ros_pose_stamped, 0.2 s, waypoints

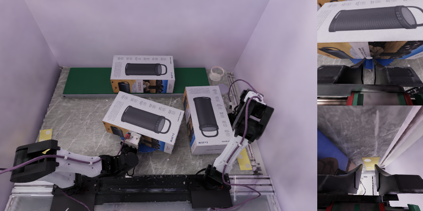R 236 -497 32, -22 -3 -98, 0 -100 3, 42. L 180 41 87, 90 -31 -29, -34 -94 -6, 23. Camera -184 -18 956, 55 -6 -83, -4 -100 5
right_pose: {position: {x: 0.2356, y: -0.4974, z: 0.0318}, orientation: {x: 0.994, y: 0.001, z: -0.109, w: 0.015}}
right_gripper: {position: 0.0424}
left_pose: {position: {x: 0.1796, y: 0.0413, z: 0.0869}, orientation: {x: 0.788, y: -0.157, z: 0.590, w: 0.081}}
left_gripper: {position: 0.0227}

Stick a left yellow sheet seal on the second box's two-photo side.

right_pose: {position: {x: 0.2273, y: -0.4917, z: 0.0068}, orientation: {x: 0.989, y: 0.004, z: -0.147, w: -0.012}}
right_gripper: {position: 0.0433}
left_pose: {position: {x: 0.1880, y: 0.0244, z: 0.0972}, orientation: {x: 0.782, y: -0.150, z: 0.596, w: 0.103}}
left_gripper: {position: 0.0180}
